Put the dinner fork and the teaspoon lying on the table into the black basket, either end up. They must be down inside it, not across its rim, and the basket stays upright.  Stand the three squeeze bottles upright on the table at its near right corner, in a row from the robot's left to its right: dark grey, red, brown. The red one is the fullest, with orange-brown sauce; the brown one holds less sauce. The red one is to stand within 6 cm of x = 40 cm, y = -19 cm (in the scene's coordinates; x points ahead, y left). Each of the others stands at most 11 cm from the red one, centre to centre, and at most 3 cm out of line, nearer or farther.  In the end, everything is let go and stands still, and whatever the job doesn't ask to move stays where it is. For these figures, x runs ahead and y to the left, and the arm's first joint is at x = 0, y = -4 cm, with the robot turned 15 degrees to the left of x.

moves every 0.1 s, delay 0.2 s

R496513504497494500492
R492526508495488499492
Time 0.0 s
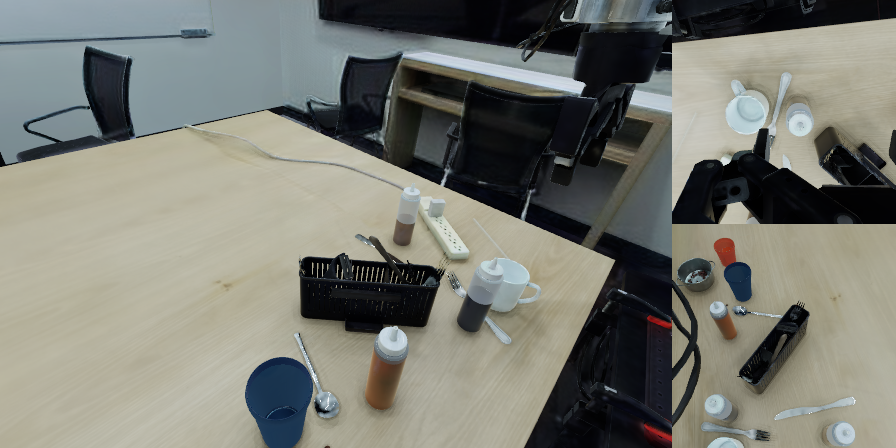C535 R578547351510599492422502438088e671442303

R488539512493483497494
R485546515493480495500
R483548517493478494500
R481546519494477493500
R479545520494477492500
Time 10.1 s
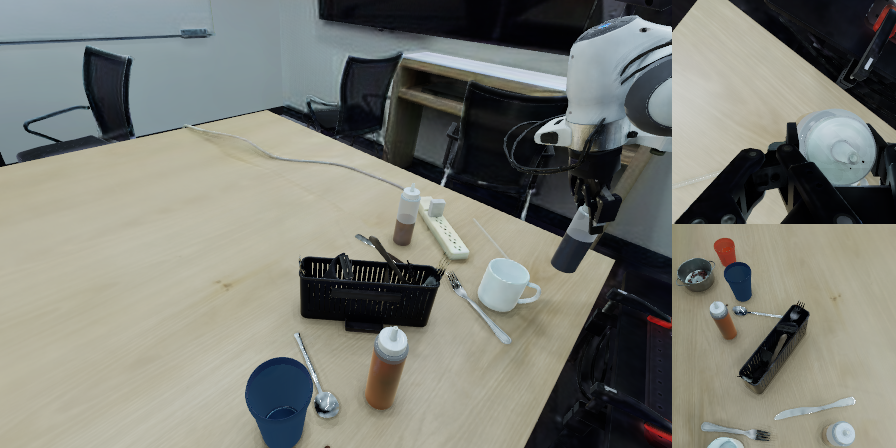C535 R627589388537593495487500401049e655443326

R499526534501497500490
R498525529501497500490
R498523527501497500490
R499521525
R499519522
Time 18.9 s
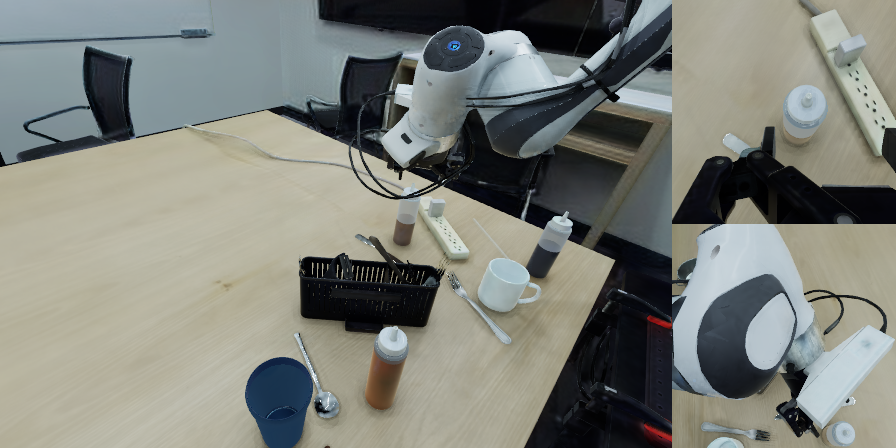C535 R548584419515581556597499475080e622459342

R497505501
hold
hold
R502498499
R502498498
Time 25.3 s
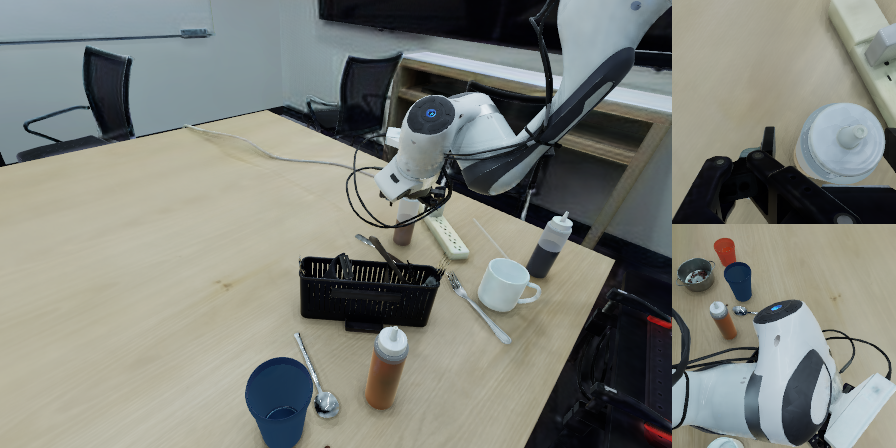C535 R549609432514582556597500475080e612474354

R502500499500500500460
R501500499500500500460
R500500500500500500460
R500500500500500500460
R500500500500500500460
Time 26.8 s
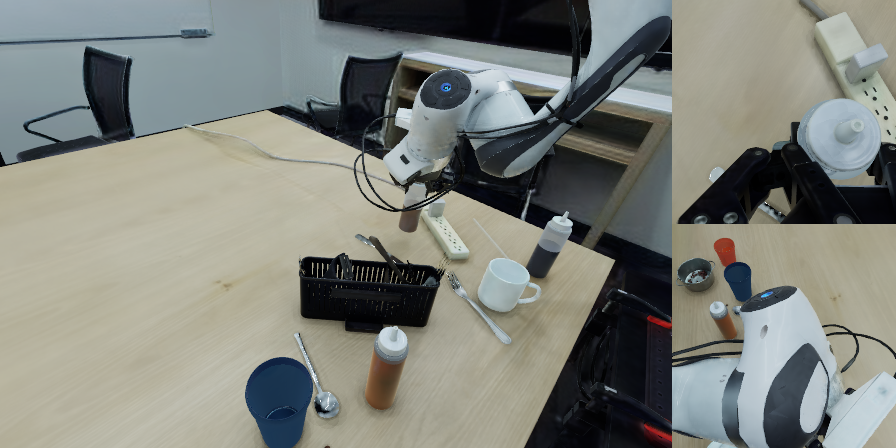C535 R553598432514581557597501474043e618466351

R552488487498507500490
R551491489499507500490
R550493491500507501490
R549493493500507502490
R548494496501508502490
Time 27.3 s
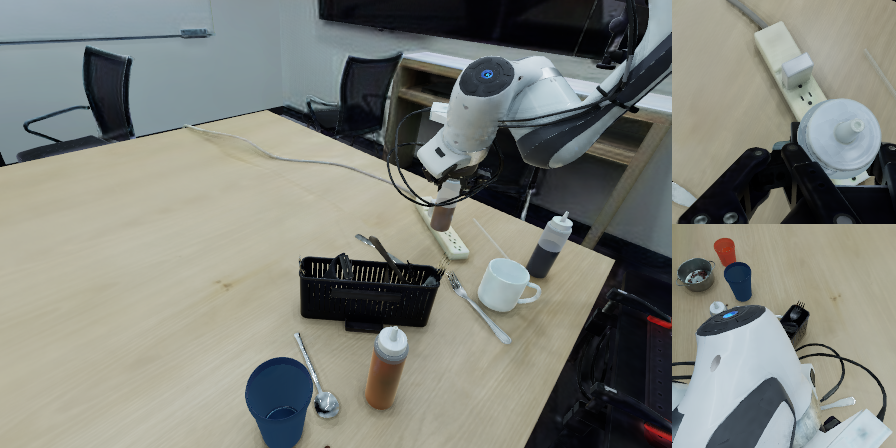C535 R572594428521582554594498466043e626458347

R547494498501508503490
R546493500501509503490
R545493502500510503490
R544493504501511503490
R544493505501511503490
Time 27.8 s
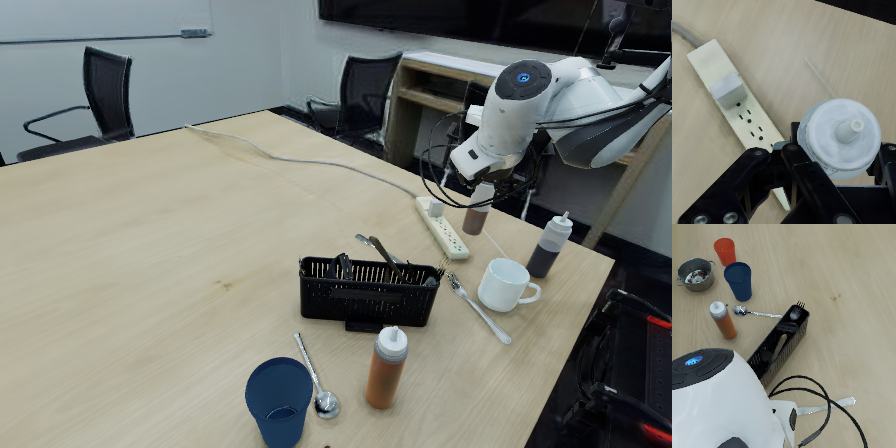C535 R592594426528581551589497455043e633454344

R544494506501512503490
R544494507501512503490
R544494508501512503490
R544494508501513502490
R544495508501513502490
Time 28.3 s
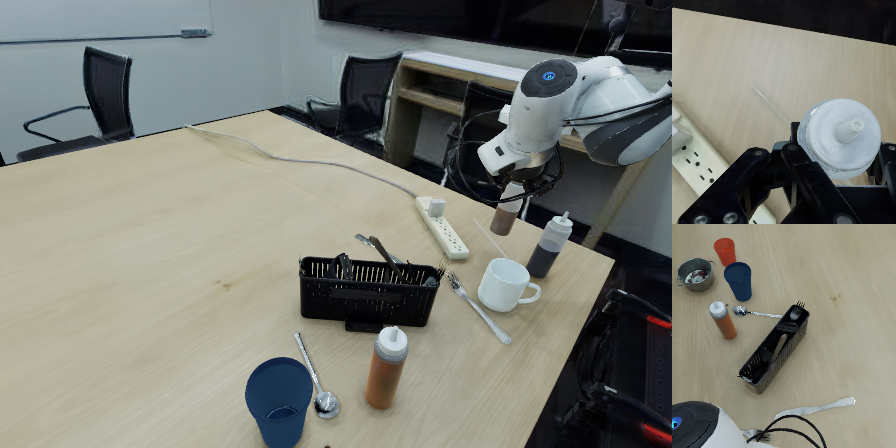C535 R610594426536581546581498441043e638451344

R544495507501514502490
R545496507501514502490
R545496506501514502490
R545497505501514502490
R545498504501514502490
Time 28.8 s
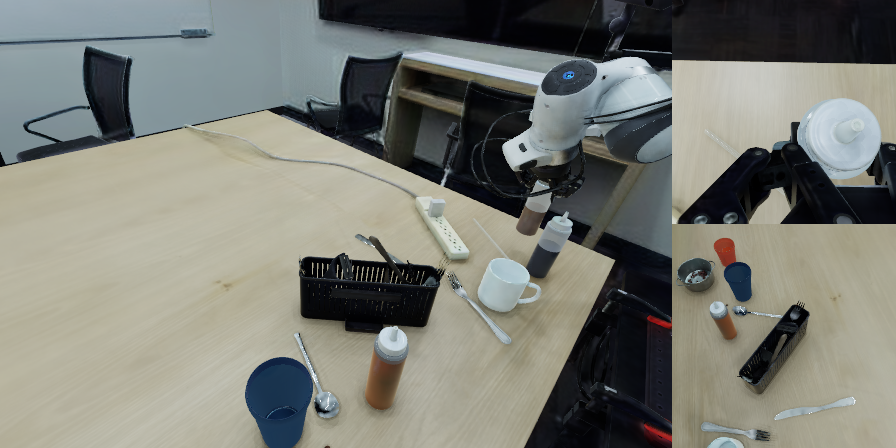C535 R629595428543581539570498428043e643450344

R545499503501513502490
R545501503501513502490
R543505502501513503490
R540508503501512503490
R528507504501508503490
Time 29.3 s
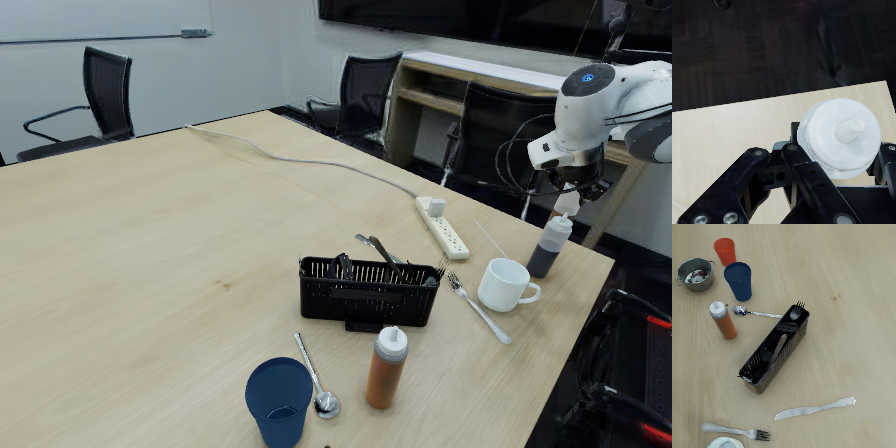C535 R647596427550581531556498417043e647450346

R521512506502506502490
R515516507502505502490
R512518508502504501490
R511518509501503501490
R507513511
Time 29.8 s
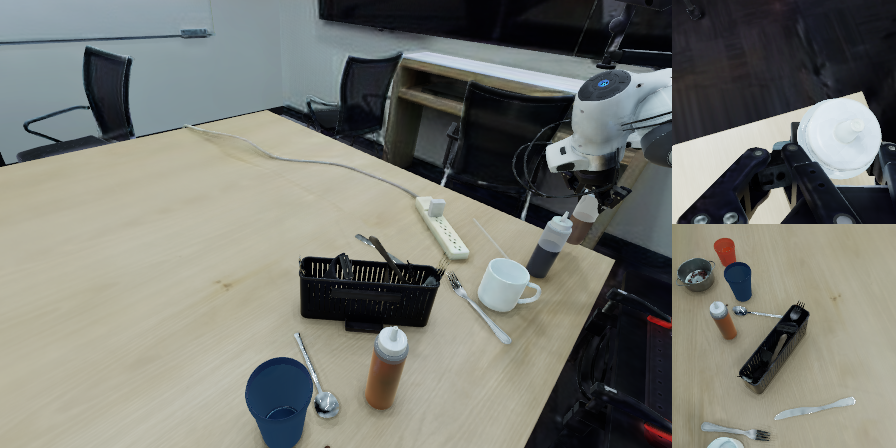C535 R658600425552582526546499411043e649450348

R503511513
R501510516
R499510517
R499511517502500501490
R499511517
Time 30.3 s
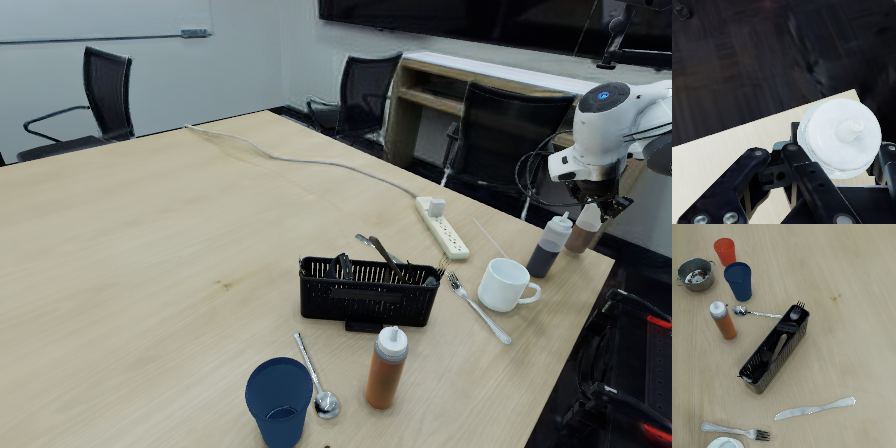C535 R661604423552582523543498410043e647452351

R499512517
R499510518
R499507518
R499504517
R499502517
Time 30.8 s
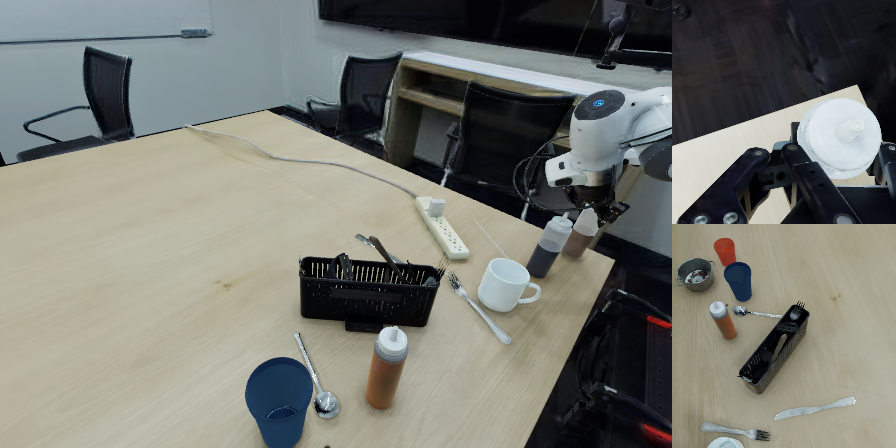C535 R661608423552582523542498409043e645454354

R499501517
R500501514
R500502510
R500502504
hold
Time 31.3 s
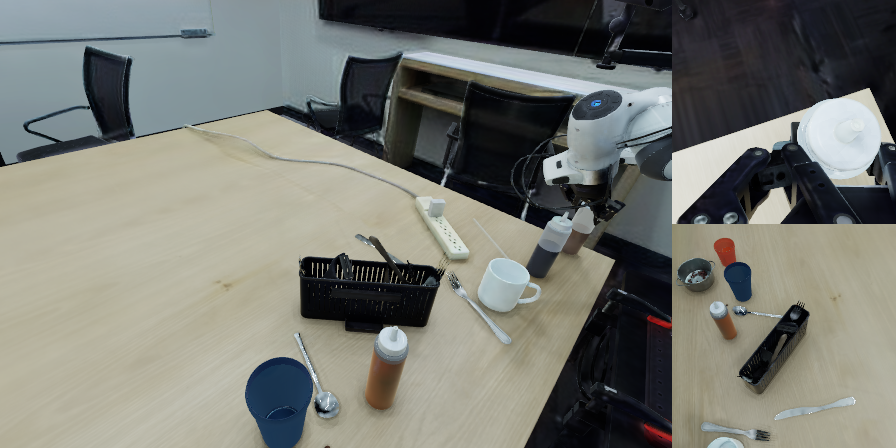C535 R661608427552582525543500410043e645455355

hold
hold
R499499499
R499499499
R499499499
R499499499
R499499499
R499499499
R499499499
R499499499
R499499499
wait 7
R501499499500500500531
R501498499500500500531
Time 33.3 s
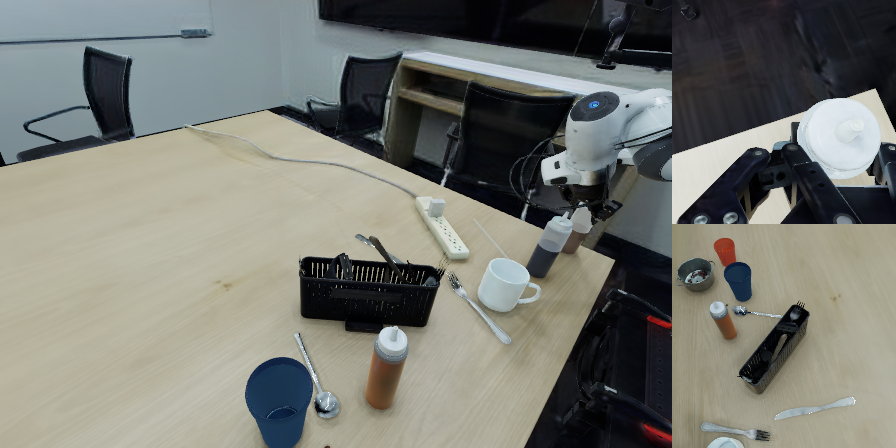C535 R661609428552582525544500410043e644456356

R501499499500500500531
R501499498500500500524
R502501497500500499515
R502501497500500499507
R502501498
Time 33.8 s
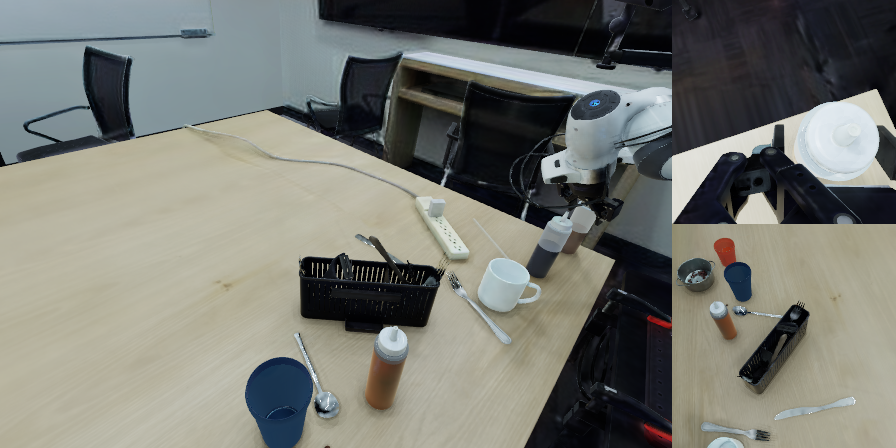C535 R660608428551582525544500410070e645456356

hold
hold
R495487498
R489475495
R482465491500498499500
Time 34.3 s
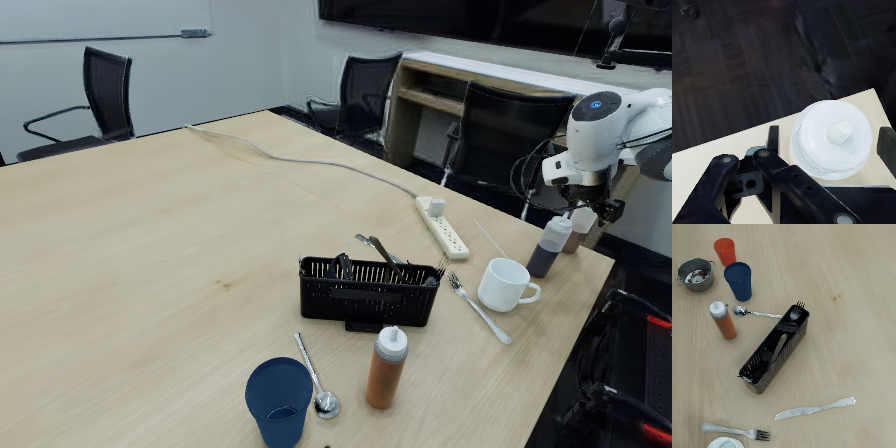C535 R661608427552582525544500410074e645455355

R477458486499496500500
R473459480498493500500
R471462476498491499500
R469468472498490499500
R467474469498489498500
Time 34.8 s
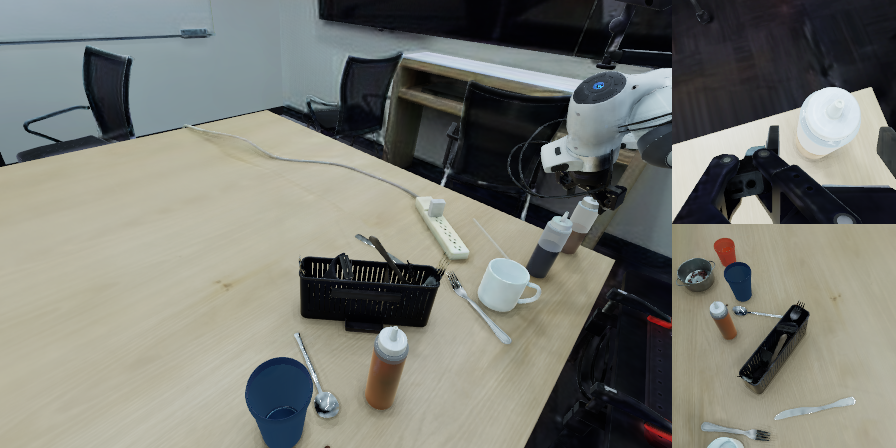C535 R654597426551581530548502412074e648450346

R466480467498488498500
R465484467498488498500
R465489467499488498500
R465491467499488497500
R465495467500487497500
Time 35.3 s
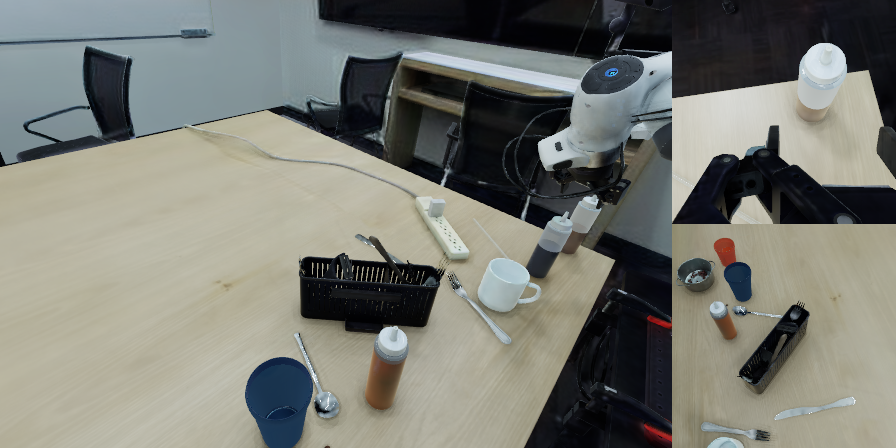C535 R641590416548579538560502420074e652445335

R465497468501488497500
R466500468501488498500
R466501469502488498500
R467503470502487498500
R467504470502487498500
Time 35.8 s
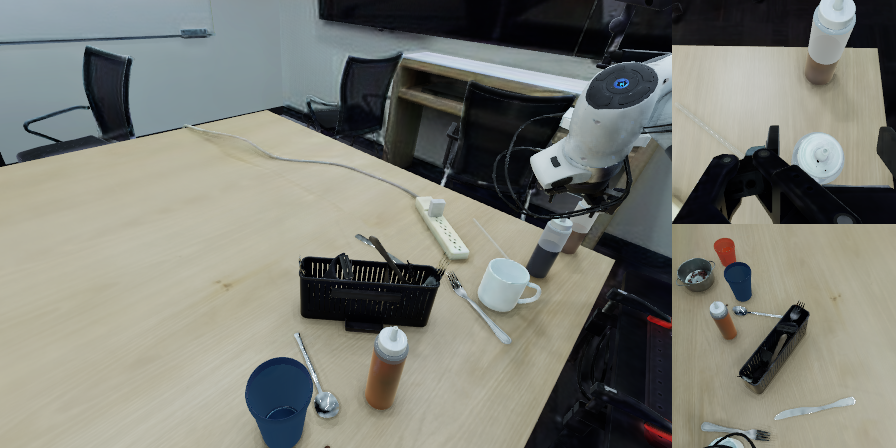C535 R627589404543578546573500431074e652443328

R467506470502486498465
R466507470502486498465
R467508469502486498468
R467510469502486498477
R467513468502485498486
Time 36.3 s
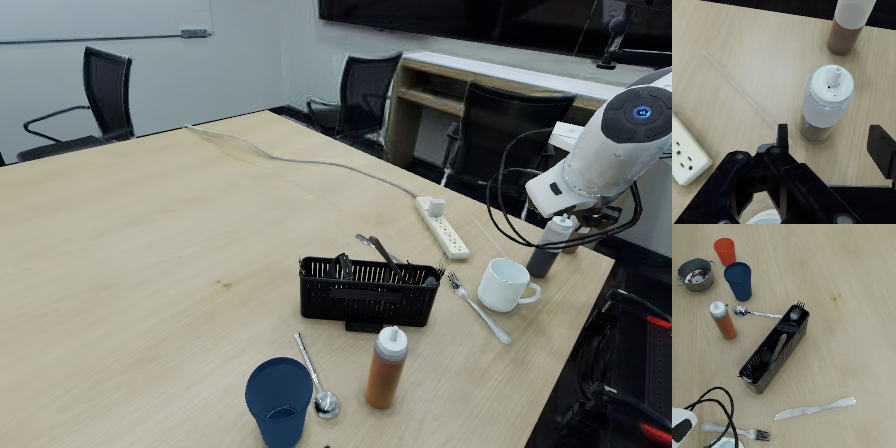C535 R615591393535576555584500445057e649443325

R467515468502485498495
R468518467502484498500
R468519467502484498500
R469521466502483498500
R469523466501482498500
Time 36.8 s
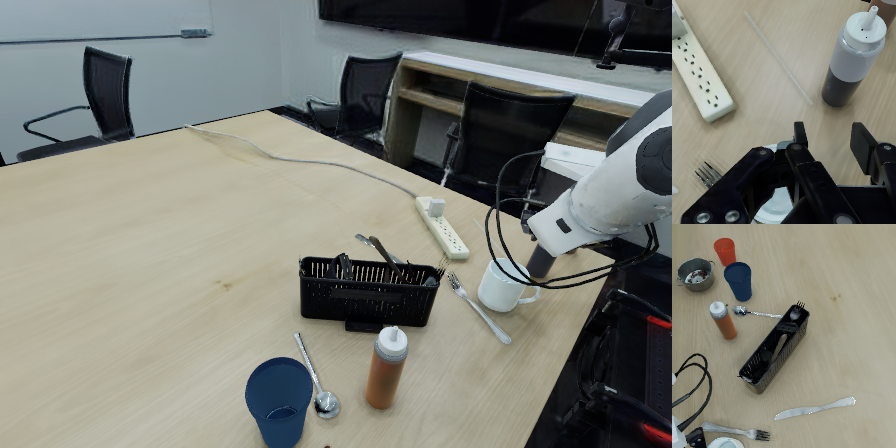C535 R603594381524574563593501463038e644444324

R470525466502481498500
R470527467502479499500
R471530469502477499500
R472533471502476499500
R476536476503476499500
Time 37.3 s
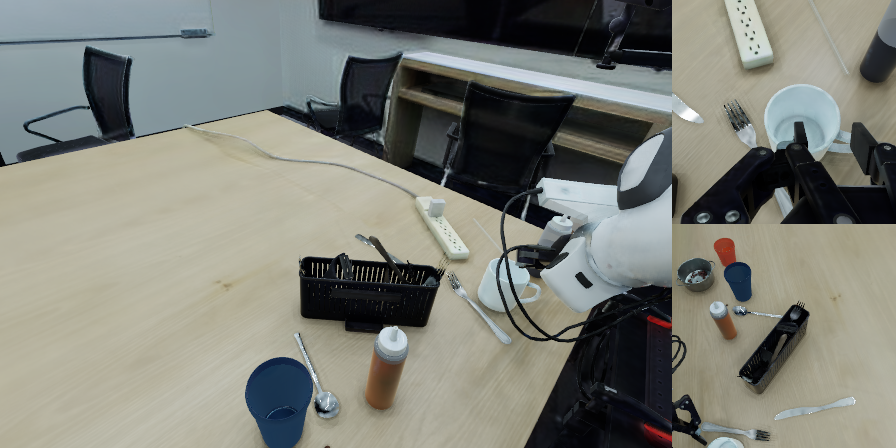C535 R593600369508571570599501488038e636446323

R479539481503475499500
R483544486503475499500
R486547490502477499500
R490541493501484499500
R493539495500489499500
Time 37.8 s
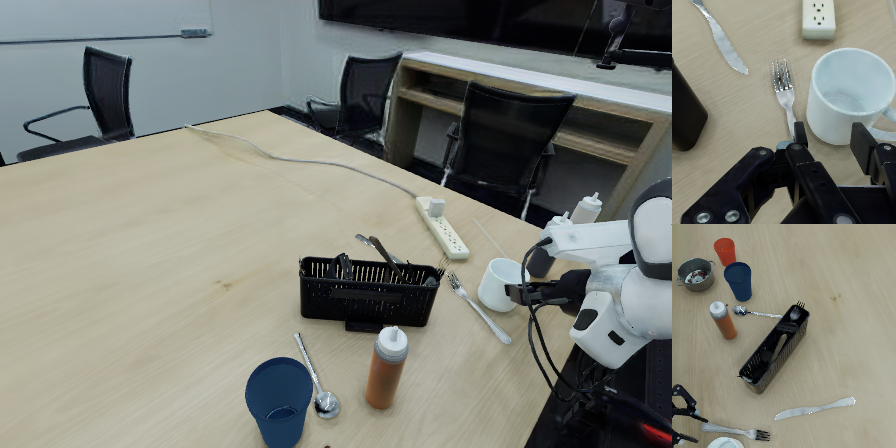C535 R586609363483566573598501522038e625452326

R494536498500493499500
R495534499500494499500
R497531500500496498500
R498529500499497498500
R499526500
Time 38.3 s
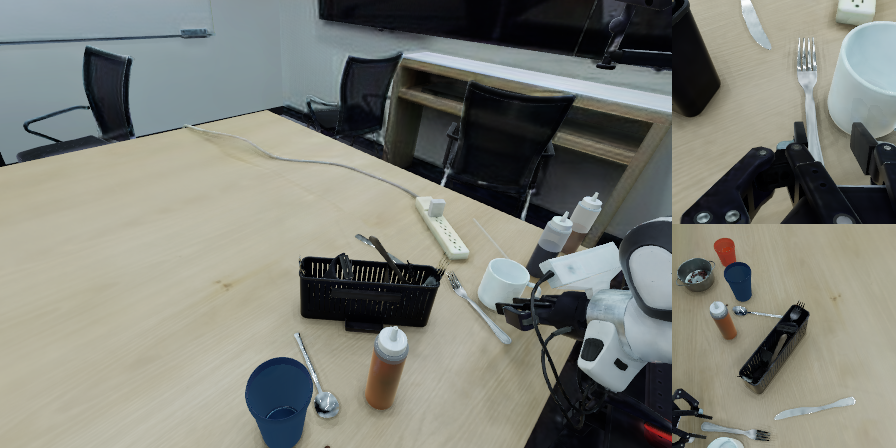C535 R585619362471565571593501537038e615459330

R499523500
R499522500
R499521499
R500521499
R500518499
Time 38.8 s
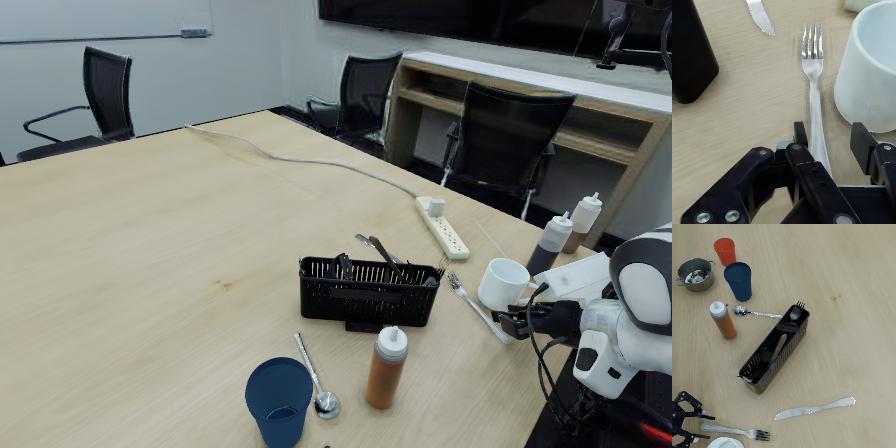C535 R584624362470565570592501539038e610464332

R500515500
R500513500
R500511500
R501510500
R501510500
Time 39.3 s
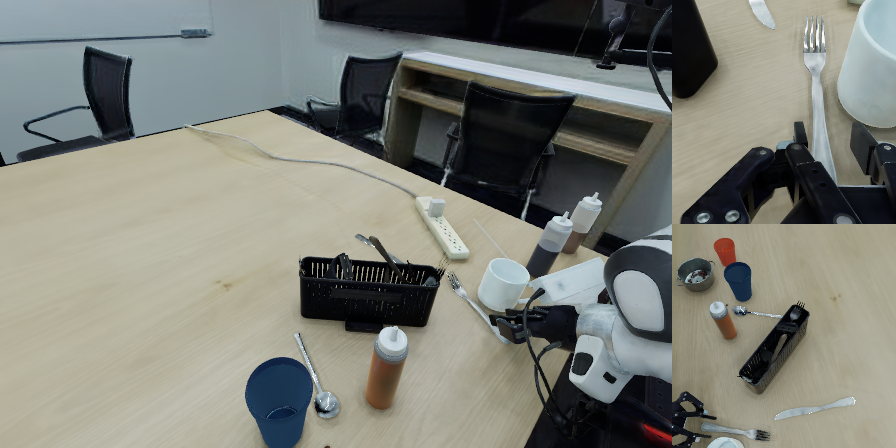C535 R584626362470565570592501539038e608466333

R501510499
R501508499
R500505499
R500502500
hold
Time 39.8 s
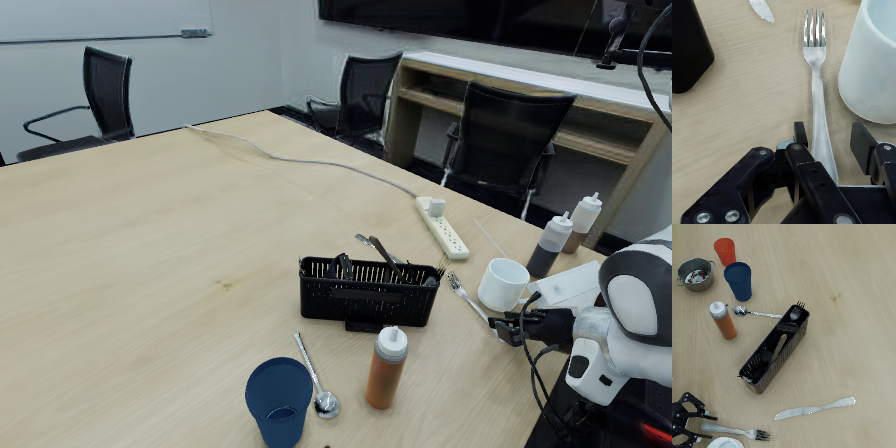C535 R584629362471566570592500539038e606468333

hold
R501498499
R501498499
R501498499
R501498499
R501498499
R501498499
R501498500
R500498500
R500497500
R500498500
R501498500
R502498500
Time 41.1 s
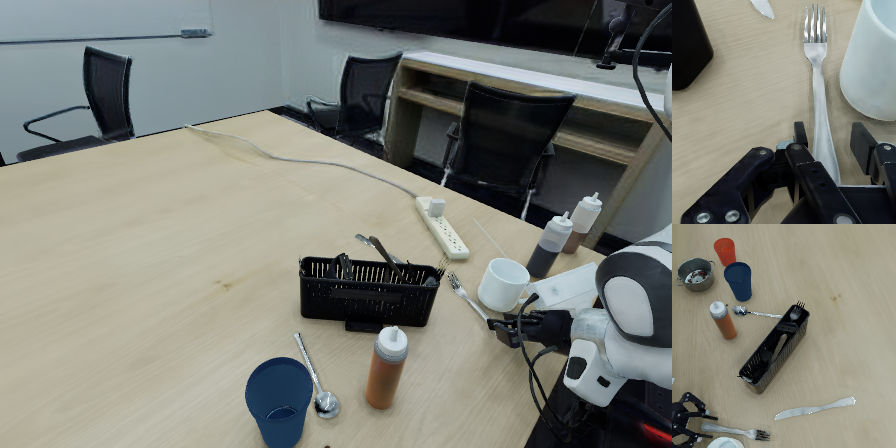C535 R584629362471566569592500539038e605469333

R502499500
hold
hold
hold
hold
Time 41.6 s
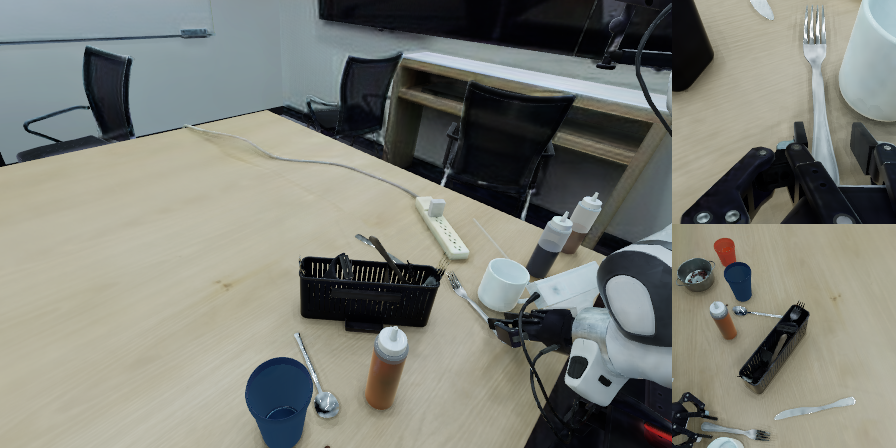C535 R584629362471566569592500539038e606468333

R498502502
R497504504
R495506505
R495508505
R495511504
R495514503
R496517502
R496519502
R496521502
R496521502
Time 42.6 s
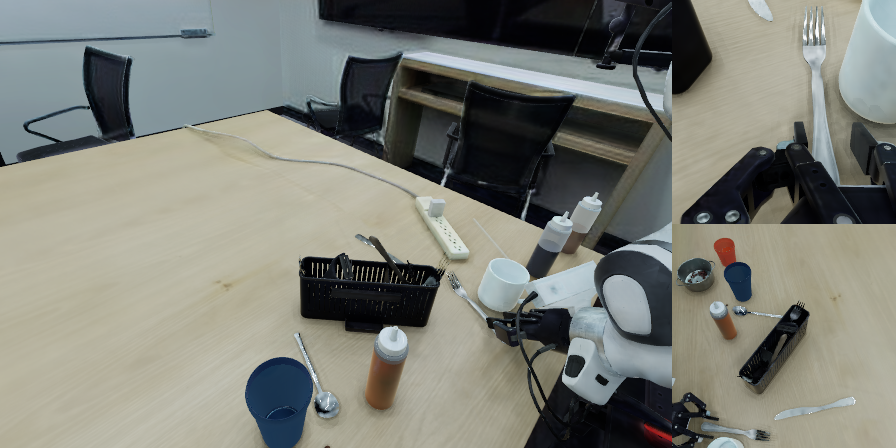C535 R584629362471566570592500538038e605469333

R496521502
R496521503
R495520503
R495520503
R500500500500500500500
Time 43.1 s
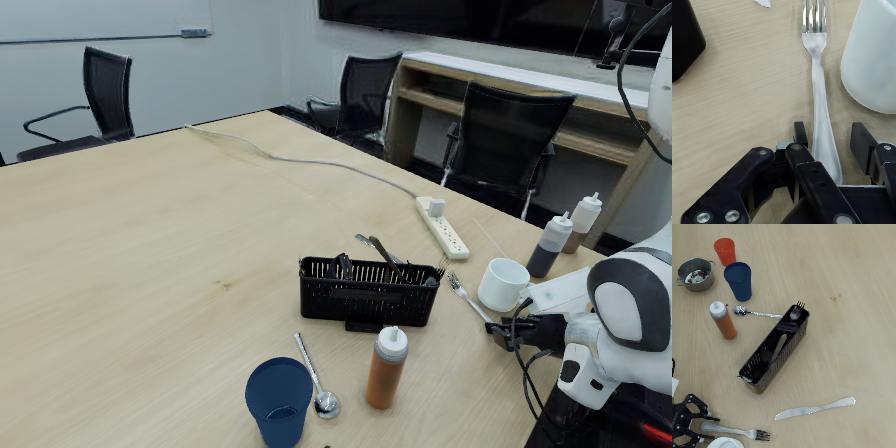C535 R584633362472567569593499538038e603472334

R500500500
hold
hold
R500500500500500500461
R500499500500500500461
R500499500500500500464
